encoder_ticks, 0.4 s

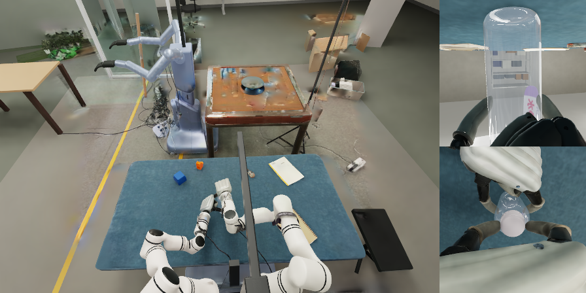R joints 84 -106 50 -88 -172 -84 80, 462 16 173, 1 1 -100, 98 21 1, 34, tips 5 98 123, -4 130 139, -16 84 83, -30 82 72, -46 85 63. L joints -50 -109 -21 -82 37 64 10, 458 14 91, 20 -95 -24, 98 21 0, 50, tips 20 87 128, 36 131 143, 36 81 84, 45 81 68, 59 83 57. Camera -127 42 1236, 67 -3 -74, -7 -100 -3
3004,839,2621,1050,87,1091,2962,34,5,98,123,-4,130,139,-16,84,83,-30,82,72,-46,85,63,1478,813,1814,1119,2473,2776,2161,50,20,87,128,36,131,143,36,81,84,45,81,68,59,83,57

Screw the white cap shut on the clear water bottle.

3056,840,2597,1086,125,1058,3013,0,5,98,123,-4,130,139,-16,84,83,-30,82,72,-46,85,63,1476,812,1814,1118,2474,2776,2161,0,21,87,129,36,131,143,36,81,84,45,81,68,59,83,57
